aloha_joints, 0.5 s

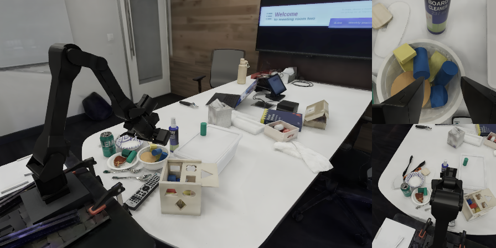R joints 7 114 47 13 -7 -9, 413 70 148, 57 18 -80, 31 -95 0, 36. Camera -63 -586 617, 64 63 -44, 70 -72 -1
[0.121, 1.983, 0.815, 0.233, -0.115, -0.151, 0.42]

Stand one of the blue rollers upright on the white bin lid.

[0.194, 2.134, 0.877, 0.260, -0.112, -0.158, 0.44]
